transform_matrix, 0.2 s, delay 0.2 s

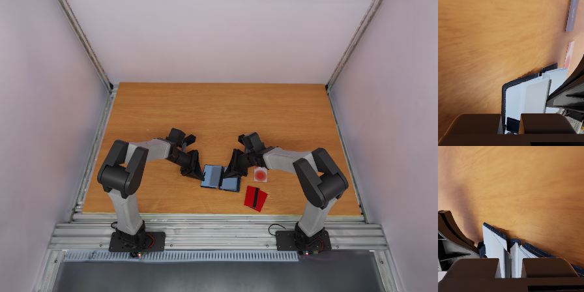R 248 -20 27, 9 70 -71, -12 -70 -70, 1. L 243 75 14, -10 -73 -67, -7 -67 74, 0. Camera -141 14 947, 50 -1 -86, -1 -100 1
right matrix: 0.989 -0.118 0.090 0.248 -0.147 -0.701 0.698 -0.020 -0.019 -0.704 -0.710 0.027; gripper: 0.001
left matrix: 0.992 -0.066 -0.104 0.243 -0.121 -0.670 -0.733 0.075 -0.021 0.740 -0.673 0.014; gripper: 0.000

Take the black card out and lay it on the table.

right matrix: 0.989 -0.107 0.100 0.247 -0.145 -0.648 0.748 -0.022 -0.016 -0.754 -0.657 0.030; gripper: 0.000
left matrix: 0.994 -0.066 -0.092 0.243 -0.112 -0.689 -0.716 0.079 -0.017 0.721 -0.692 0.010
